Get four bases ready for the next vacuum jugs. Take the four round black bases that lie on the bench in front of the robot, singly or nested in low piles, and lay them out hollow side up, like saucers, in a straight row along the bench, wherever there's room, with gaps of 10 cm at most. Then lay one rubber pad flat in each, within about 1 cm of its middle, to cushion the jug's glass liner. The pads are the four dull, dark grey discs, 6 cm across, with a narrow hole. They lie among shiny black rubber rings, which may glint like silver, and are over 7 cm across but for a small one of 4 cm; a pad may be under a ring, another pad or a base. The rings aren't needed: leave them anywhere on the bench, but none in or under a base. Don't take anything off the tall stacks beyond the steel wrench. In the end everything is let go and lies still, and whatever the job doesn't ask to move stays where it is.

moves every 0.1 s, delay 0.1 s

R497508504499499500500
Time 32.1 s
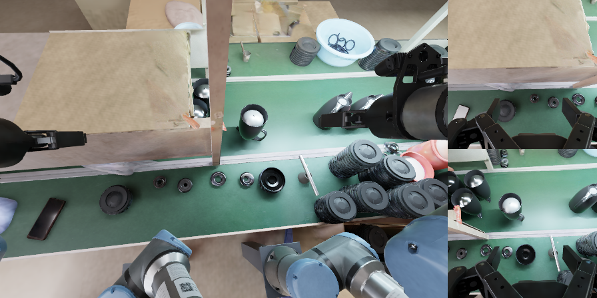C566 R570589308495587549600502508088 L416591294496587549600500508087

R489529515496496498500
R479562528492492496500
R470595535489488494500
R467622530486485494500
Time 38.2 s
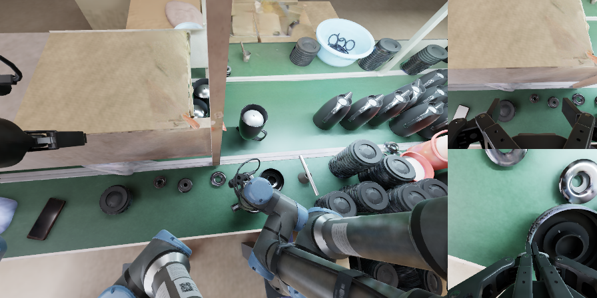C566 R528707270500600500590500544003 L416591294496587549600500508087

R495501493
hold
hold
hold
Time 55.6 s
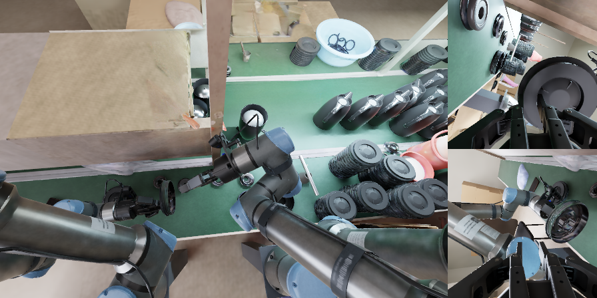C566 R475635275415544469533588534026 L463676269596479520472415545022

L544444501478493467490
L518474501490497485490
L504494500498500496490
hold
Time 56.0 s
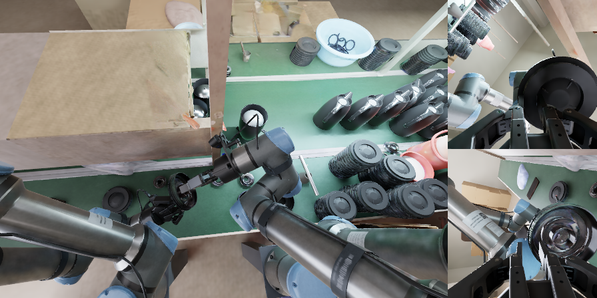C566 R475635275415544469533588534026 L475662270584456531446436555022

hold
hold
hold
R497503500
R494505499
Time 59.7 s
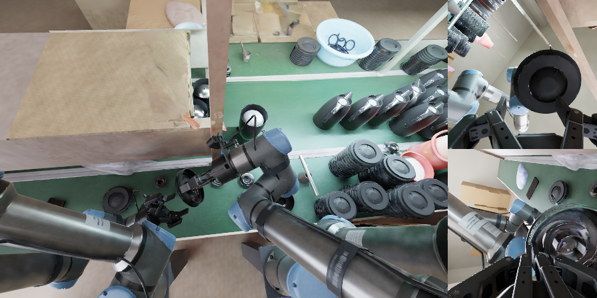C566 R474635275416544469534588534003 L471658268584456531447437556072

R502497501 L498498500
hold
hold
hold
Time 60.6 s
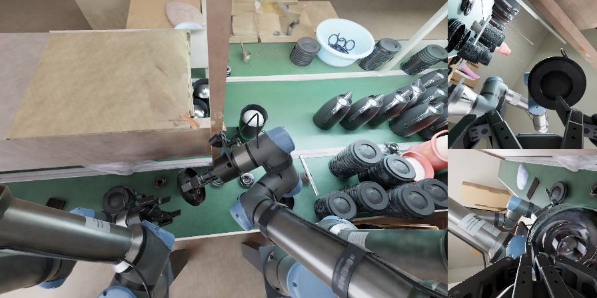C566 R475635275416544469533588534003 L458676267597484519477414546072

L366581520528516563500
L405547516517510541500
L397527521514509540500
L387513524513509541500
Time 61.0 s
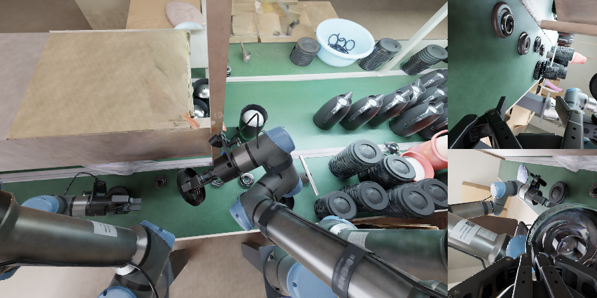C566 R475635275416544469533588534003 L413699273587549506547414519072

L400508522511508535500
L423495516507506526500
L449493511505504517500
L458494510504503515500
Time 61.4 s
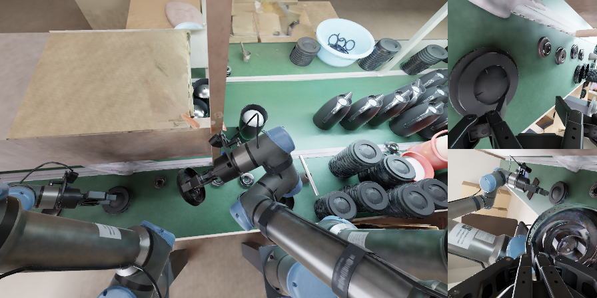C566 R475635275416544469533588534003 L385698278566575506574434508072

L491499503501501503500
hold
hold
hold
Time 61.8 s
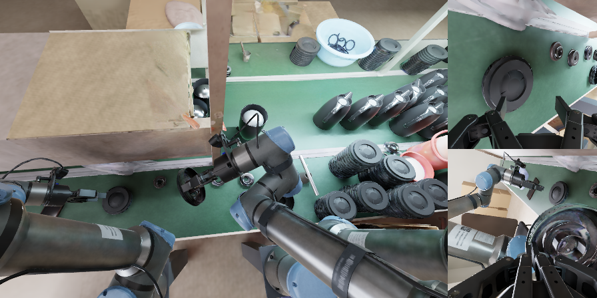C566 R475635275416544469533588534003 L383698278564577506576436507072

hold
R499504500499500498497
R496518500497502493497
R492537498494504486497
R490557495491506478497
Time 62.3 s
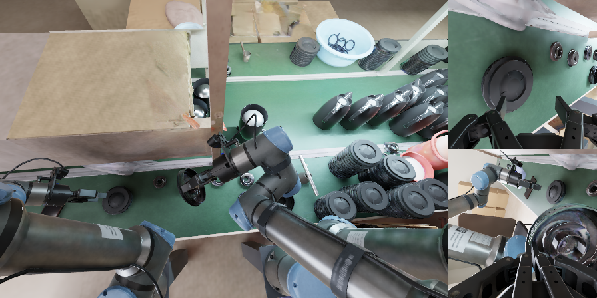C566 R473640275418549470540586531003 L383698279564576506576435507072

R492572492491508472497
R497583489492509467497
R505588487495510464497
R513587487498510462497
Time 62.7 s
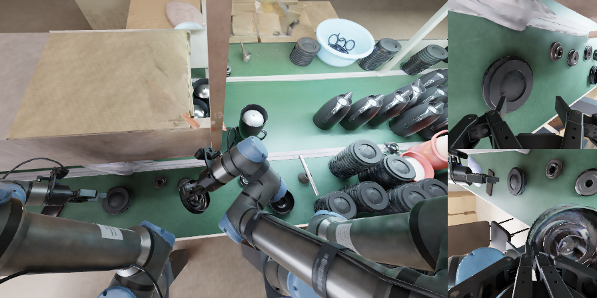C566 R472672271444579473577561518003 L383698279564576506576435507072

R521582488503511462497
R527573491507510464497
R531562494510508468497
R530549498511506472497
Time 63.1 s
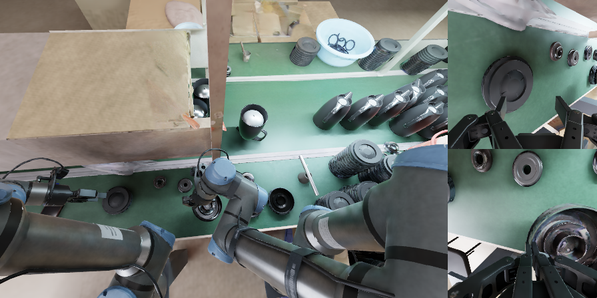C566 R480696269477596485596525512003 L383698279564576506576435507072

R527536501512505477497
R521524503510503483497
R514514503507502490497
R507506501503501496497
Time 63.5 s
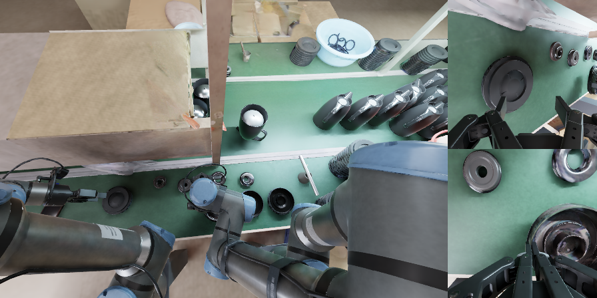C566 R488706270499600500599501510003 L383698279564576506576435507072

R502502500
hold
hold
hold
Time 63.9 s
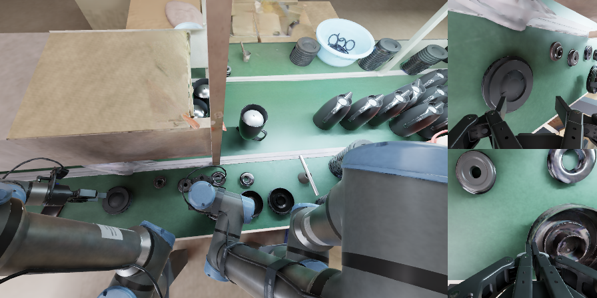C566 R488706270500600500600500510003 L383698279564577506577436507072

L500501499500500501500
L499506499499500504500
L498512498499501508500
L497518498498502512500
L496520498497502516500
L495521498497502518500
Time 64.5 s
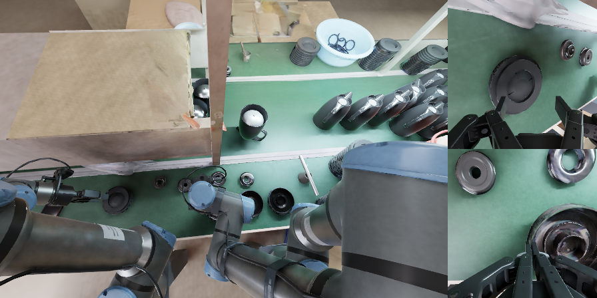C566 R488706270500600500600500509003 L381705278551586502586449507072

L494520498497502520500
L493518499498501521500
L493513500499500522500
L493508500500499522500
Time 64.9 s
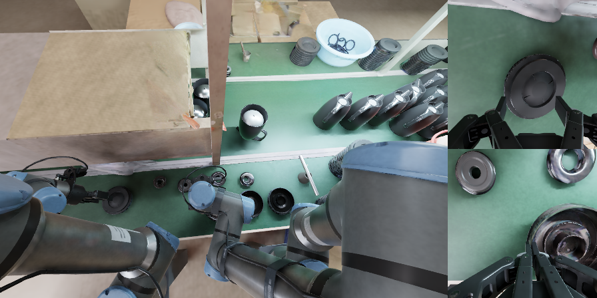C566 R488706270500600500600500509003 L379711278530596499595471508072

L493504500501499520500
L494501500501499518500
L495498500501499515500
L497497500501498512500
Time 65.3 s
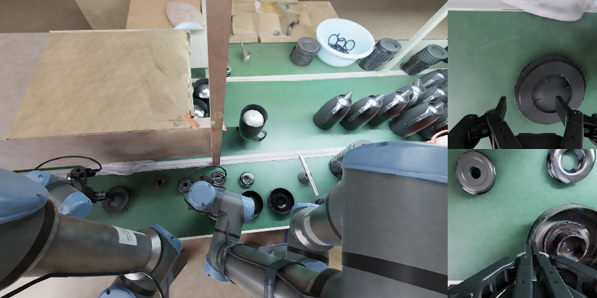C566 R488706270500600500600500509003 L377712278506600499599494508072

L498497500501498507500
L499498500501499503500
hold
hold
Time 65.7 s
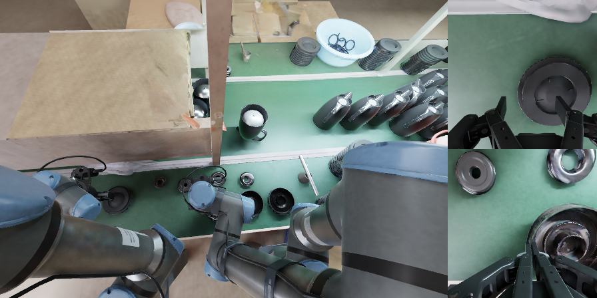C566 R488706270500600500600500509003 L376711278500600500600500510072

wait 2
R500503500 L499502499
R500507500 L499504499
R500511500 L499508500
R500513500 L500509500
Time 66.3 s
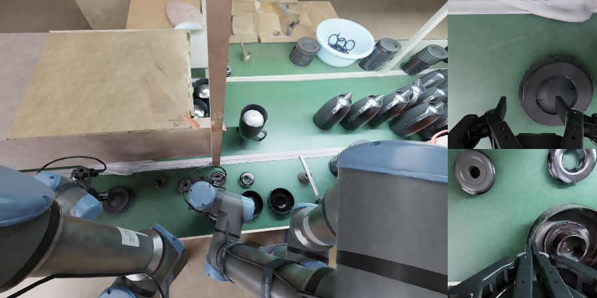C566 R488709270500600500600500509003 L376713278500600500600500510072

R499513500 L500509500
R499513499 L500508500
R500511499 L500505500500500500460
R500510500 L501503499500500500460
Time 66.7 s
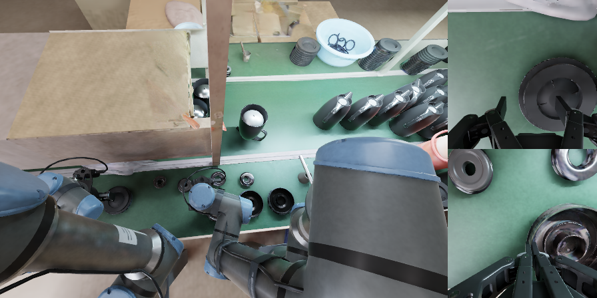C566 R488713269500600500600500510003 L376715278500600500600500510070

R500506500 L501501499500500500460
R500503500 L500501499500500500460
R500500501500500500523 L500500500500500500464
R500500501500500500523 L500500500500500500471
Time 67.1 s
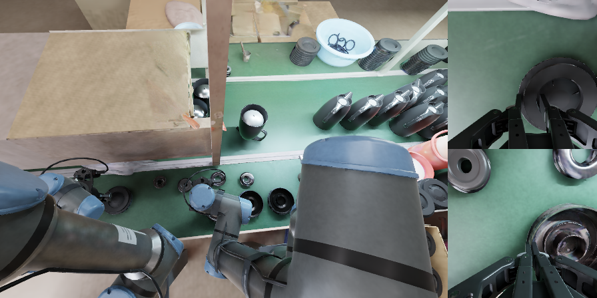C566 R488714269500600500600500509010 L376715278500600500600500510021

R500500500500500500522 L500500500499500500479
R500500500500500500510 L500500500500500500479
R500496500 L500500500500500500479
R500492500
